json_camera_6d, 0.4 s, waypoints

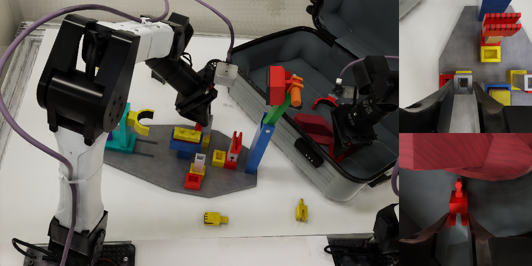R 347 45 878, -18 42 89, 98 -4 21, 20. L 16 -37 820, 68 55 49, -13 74 -66, 21. Camera 710, 13 -64 -76
{"right": {"position": [0.347, 0.045, 0.878], "rotation": [-0.121, -0.907, 0.403, 0.977, -0.037, 0.210], "gripper": 0.020}, "left": {"position": [0.016, -0.037, 0.820], "rotation": [0.725, -0.382, -0.573, -0.132, 0.739, -0.660], "gripper": 0.021}}

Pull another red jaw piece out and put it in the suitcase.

{"right": {"position": [0.349, 0.040, 0.864], "rotation": [-0.120, -0.905, 0.408, 0.977, -0.035, 0.210], "gripper": 0.044}, "left": {"position": [0.011, -0.036, 0.828], "rotation": [0.753, -0.348, -0.559, -0.126, 0.757, -0.641], "gripper": 0.000}}
